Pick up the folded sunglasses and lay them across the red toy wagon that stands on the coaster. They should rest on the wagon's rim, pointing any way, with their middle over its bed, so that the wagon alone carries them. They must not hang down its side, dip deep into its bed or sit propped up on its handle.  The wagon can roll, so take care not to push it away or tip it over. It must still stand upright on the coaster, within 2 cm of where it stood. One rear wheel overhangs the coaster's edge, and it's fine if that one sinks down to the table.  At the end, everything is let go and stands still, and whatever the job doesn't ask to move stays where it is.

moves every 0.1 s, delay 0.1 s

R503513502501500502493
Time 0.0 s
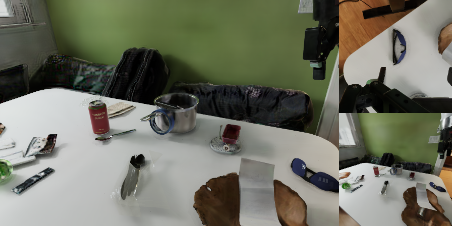C524 R591536366515598490412509453088e653427287

R505526503502499503493
R508540505502499504495
R510548505502499504500
R511551506502499504500
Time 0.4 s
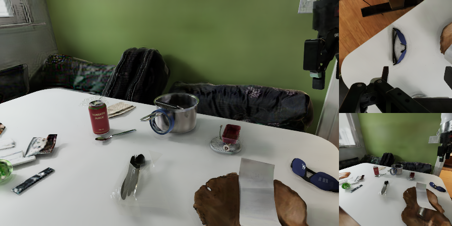C524 R591542367513599491412508454081e653427288

R509538506502499504500
R508537506502499504500
R508538507503499504500
R508544507503498505500
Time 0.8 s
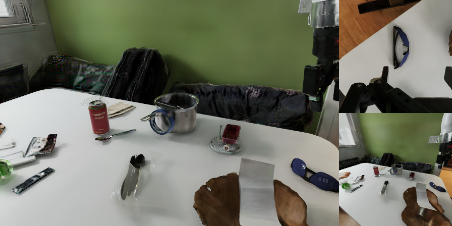C524 R594555368511599493412506454082e650427292

R508535505502498504500
R508538504501499504500
R507539505502499504500
R506544506502499504500
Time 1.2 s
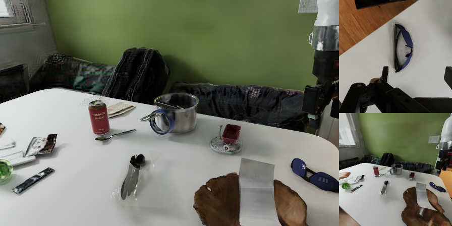C524 R595566369508600495412505453082e646427298

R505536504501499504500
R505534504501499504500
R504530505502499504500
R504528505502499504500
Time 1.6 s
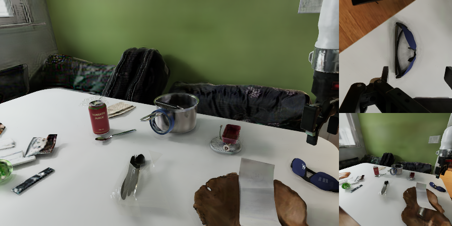C524 R596577369505600496412503453082e641429305

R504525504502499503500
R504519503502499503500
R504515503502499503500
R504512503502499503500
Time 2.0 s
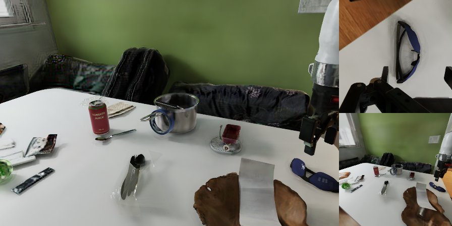C524 R597584370503600498412502452082e637430310

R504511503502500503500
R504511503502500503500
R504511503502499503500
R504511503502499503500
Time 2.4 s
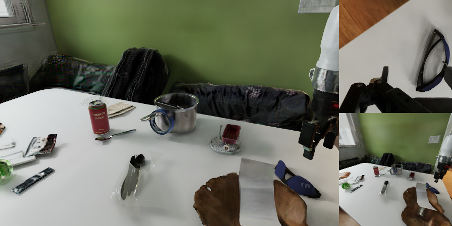C524 R597587370501600499412501452082e635431313

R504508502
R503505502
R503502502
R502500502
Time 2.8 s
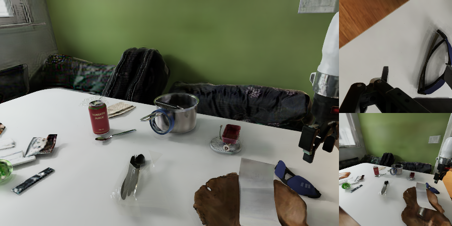C524 R597590370500600499412500452082e634432315

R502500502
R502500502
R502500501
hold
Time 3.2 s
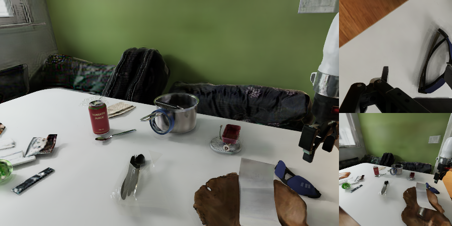C524 R597590371500600500412500452082e634432315

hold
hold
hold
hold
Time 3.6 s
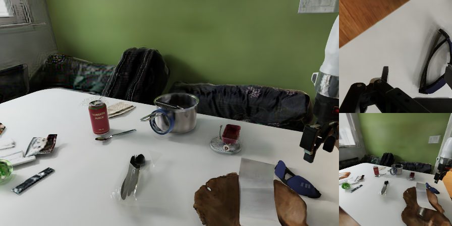C524 R598590371499600500413499452082e634432315

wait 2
R490501498500504500500
R479503496500508500500
R465506493500511500500
R454510492499513500500
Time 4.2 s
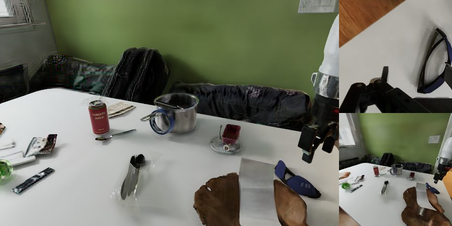C524 R596590370499600500411499455082e633432315

R462510495499509499500
R470520498499509499500
R479527501499509499500
R483530502500509499500
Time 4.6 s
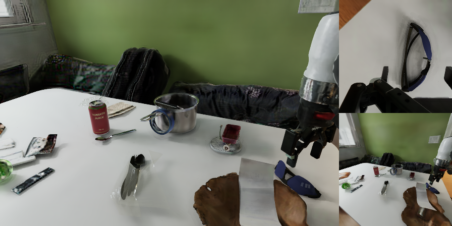C524 R586592367498600500407498463082e629434317

R486531502500507499500
R489528502500505499500
R491524503500503499500
R492519503500503499500
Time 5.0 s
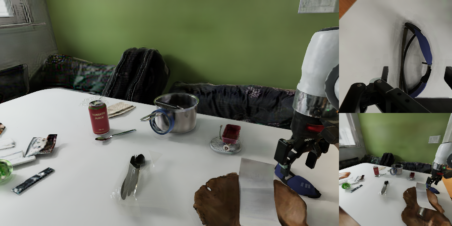C524 R584599367498600500405498467082e624438322

R492516503
R493512502
R493512502
R493512502
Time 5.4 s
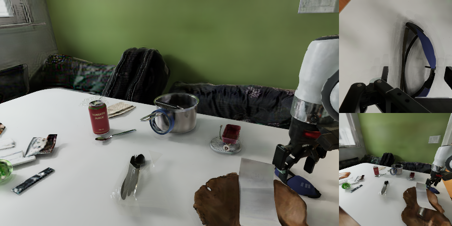C524 R584603368498600500405498468082e621440325

R493513501
R493511501
R493509501
R493507501
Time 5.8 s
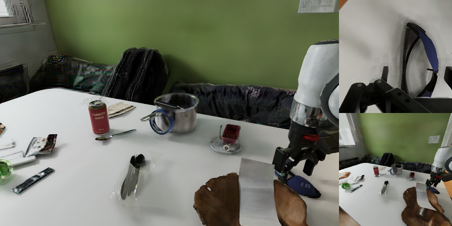C524 R584605368498600500405499468082e620442327

R493505501
R494504501
R497503501
R500502502
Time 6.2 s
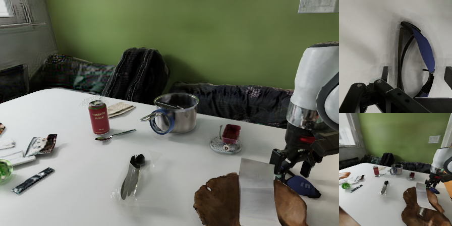C524 R582606367498600500405498469082e618443327

R502501502
R503499502
R502499501
hold
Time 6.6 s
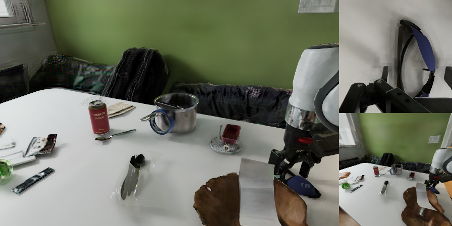C524 R582607368499600500405499470082e617443328

hold
hold
hold
hold
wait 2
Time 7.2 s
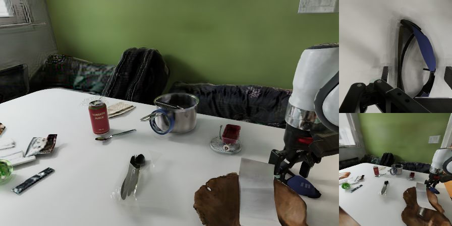C524 R582607368499600501405499470082e617443328

hold
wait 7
R502497499499500500460
R502496499499500500460
R502496499499500500460
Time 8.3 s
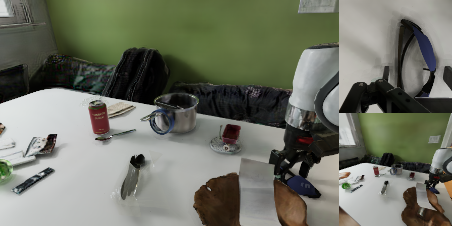C524 R582607368499600500405499470074e618443328

R502496499499500500460
R502497499499500500460
R503498499500500500460
R503499499500500500460
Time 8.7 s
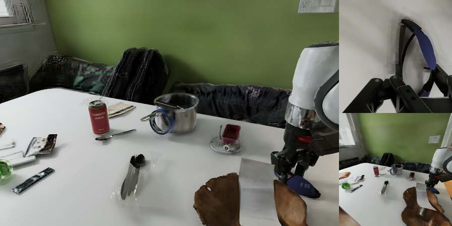C524 R582606368499600500405499470050e618443327

R503499499500500500460
R503499499
R503499499
R502499499
hold
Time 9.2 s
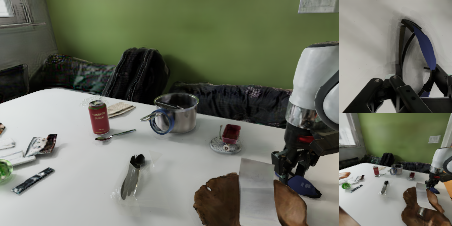C524 R582606368499600500405499470050e618443327

hold
R500489499
R499480500
R499463500500494500490
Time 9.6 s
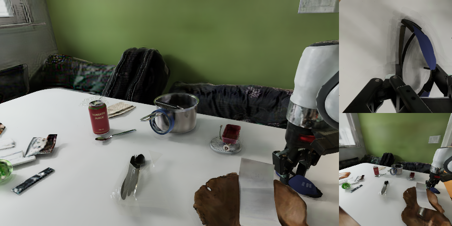C524 R583605368499600500405499470050e619442326

R500450501500488500490
R496439509500484500490
R493433517500481500490
R488446527500482500490
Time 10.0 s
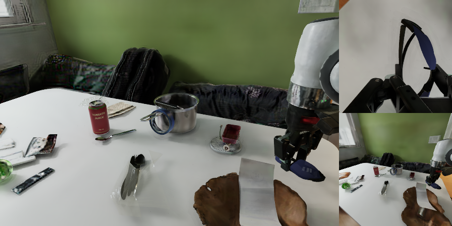C524 R582592369500600500408499460050e626436319

R481460535500483500490
R477476538500485500490
R474491542499485500490
R472501545499485500490
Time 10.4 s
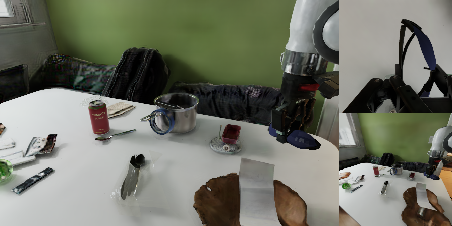C524 R579577378499600501416500446050e633432313

R470508547498485500490
R468512550498485499490
R467514551498485499490
R466514551498485500490
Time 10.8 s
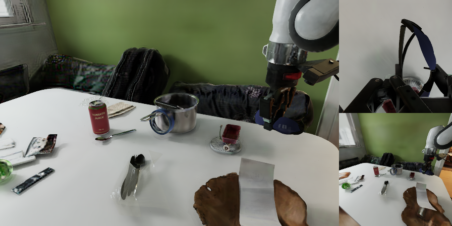C524 R573575390499600501424500436050e630434318

R466514551498485500490
R465515550498485500490
R465515548498486500490
R470516536498489500490
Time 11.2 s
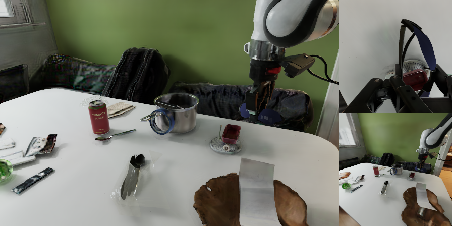C524 R567575403500600501433501426050e625439327

R472517531498489500490
R475517526498489500490
R476517524498489501490
R477516522498490501490
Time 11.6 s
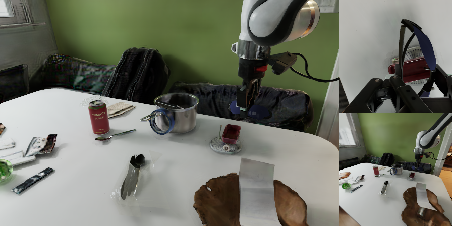C524 R563576412500600501440501420050e622444333

R479516519498491501490
R481516516498491501490
R482516514498491501490
R483516512498491501490
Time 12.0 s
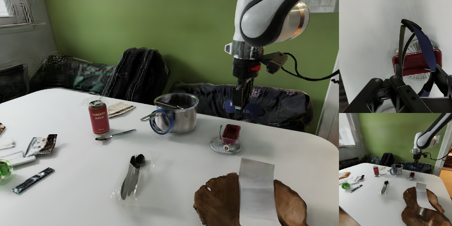C524 R561577417500600501446501416050e620447336

R483516512499491501490
R483516511499491501490
R484515509498492501490
R485514507498494501490
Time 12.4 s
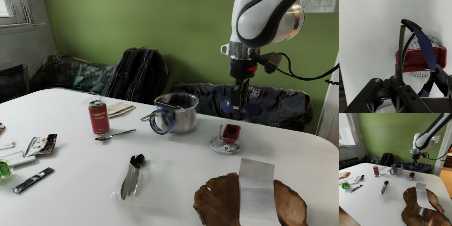C524 R559578419500600501452501412050e620449338

R487514505498496501490
R487513504498497501490
R488513502498497501490
R488513502498497501490
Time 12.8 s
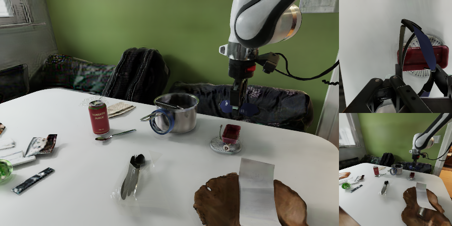C524 R559578420500600501454501411050e619450339

R490512502
R493509502
R496504502
R498500501
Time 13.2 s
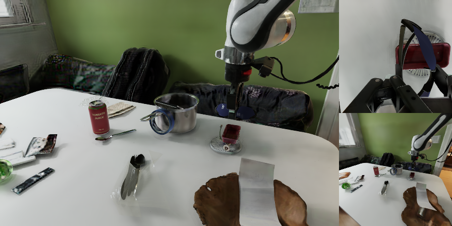C524 R556582421500600499456499410050e618452341

R499498499
R500497498
R500498497
R501498497
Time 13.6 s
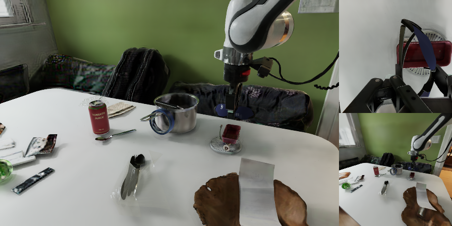C524 R555582421500600499456499410050e618453342

R501498497
R501498497
R501498498
R501498498
R502498498
R502498498
R502499498
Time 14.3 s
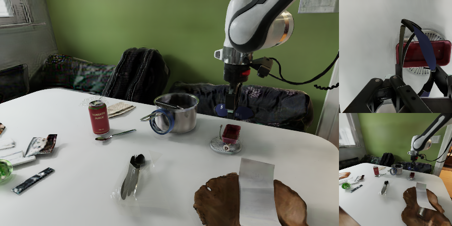C524 R555582421499600499456499410050e618453342

R502499498
R502500498
R502500498
hold
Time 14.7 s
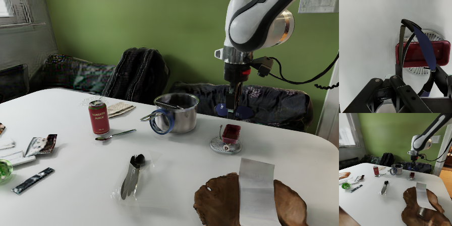C524 R556581421500600499456499410050e618453342

hold
hold
hold
hold
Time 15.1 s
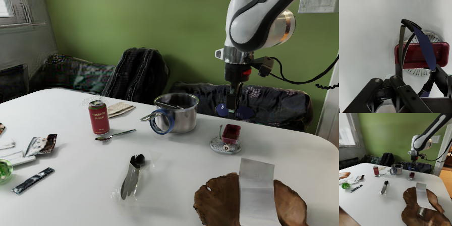C524 R556581420500600499456499410050e618453342

R496509498
R493516496
R491521495
R490519497
R489520499
R490520501
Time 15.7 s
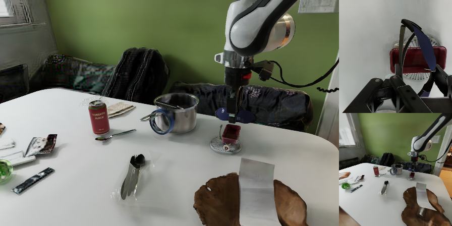C524 R556584418501600497457498410050e617453342

R490519502
R491519502
R491517502
R491517502
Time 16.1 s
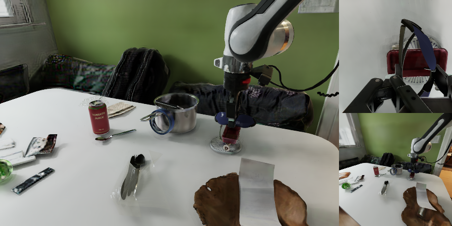C524 R555588417500600497457498410050e616454343

R490516501
R491515502
R491512503
R492510504502501501490
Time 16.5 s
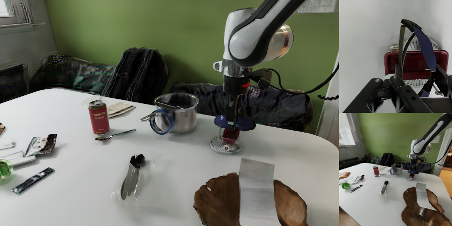C524 R555590416500600497458498410050e616455343

R492508504503502501490
R492508504503502501490
R492508504
R494508503
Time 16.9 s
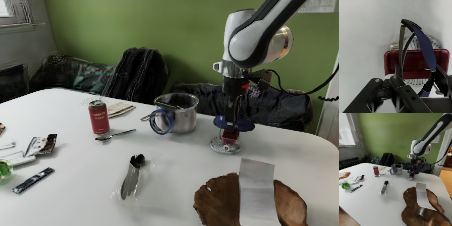C524 R554591416500600498457498410050e615456343

R497506503
R499503504
R500500504
R500498504
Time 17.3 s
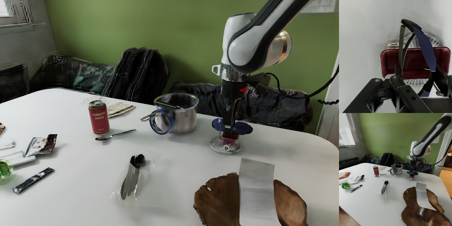C524 R553593416499600499456499410050e614457344

R500498504
R500498503
hold
hold
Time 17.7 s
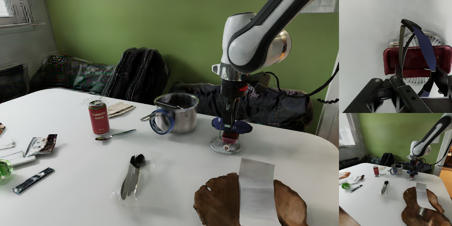C524 R553592417499600500456500410050e614457344

hold
hold
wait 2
R501501499499500500517
R501500499499500500517
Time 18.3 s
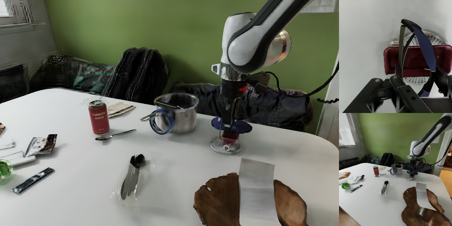C524 R553592417499600500456500410050e614457344

R501500499499500500517
R501500500499500500511
hold
hold
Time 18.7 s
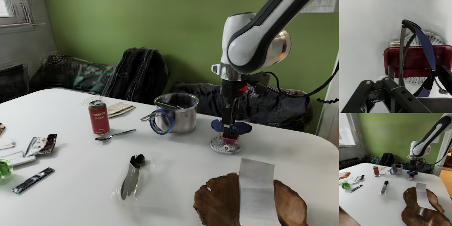C524 R553592417499600500456500410067e614457344

hold
hold
hold
hold
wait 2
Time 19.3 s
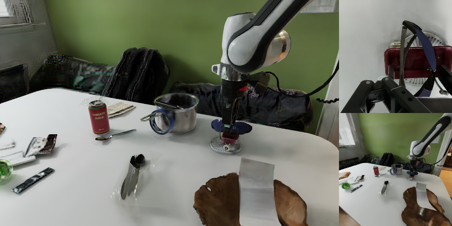C524 R553593417500600500456499410067e614457344

R499492499
R499484498
R499467498
R499451497
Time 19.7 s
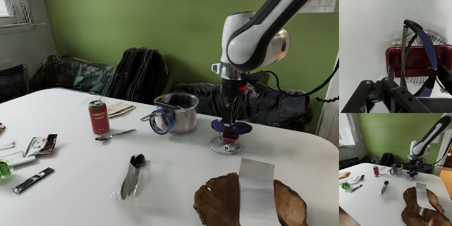C524 R553591418500600500456499410067e615456343

R500439496
R501434494
R502451492
R503471491
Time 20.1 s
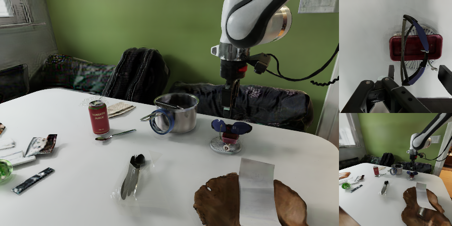C524 R552576419500600500455500410067e617451340

R503489491
R503499491
R503501492
R503500492
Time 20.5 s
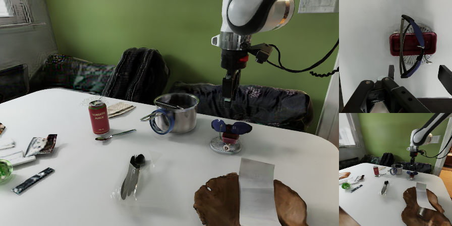C524 R552571419500600500455500410067e619449338

R502499494
R502497496
R501496497
R501496499
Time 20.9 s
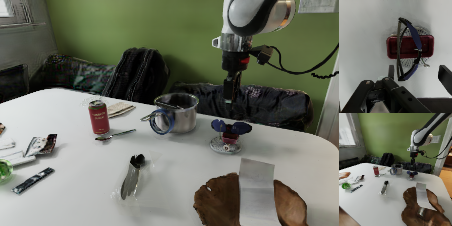C524 R553572417500600498456499410067e619448337

R500497499
hold
hold
R499502502
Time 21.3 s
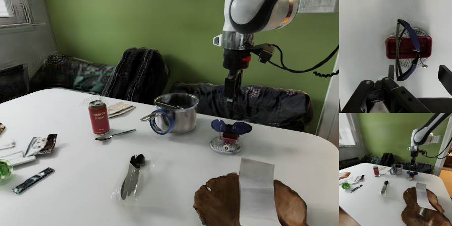C524 R553571417500600499456499410067e620447336

R499502502
R499502502
R499501502
R499501502
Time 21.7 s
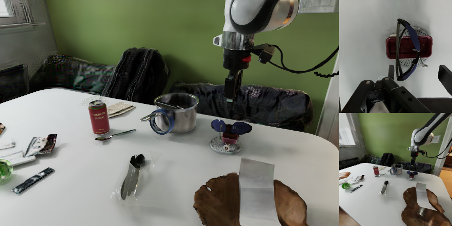C524 R553571417499600499456499410067e620447336

R499501501
hold
hold
hold
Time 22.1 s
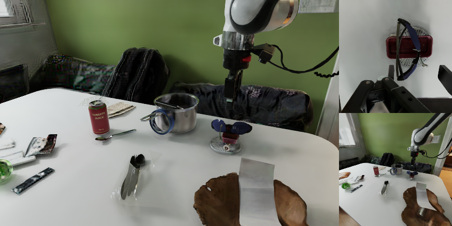C524 R553571417499600499456499410067e620447336

hold
hold
hold
hold
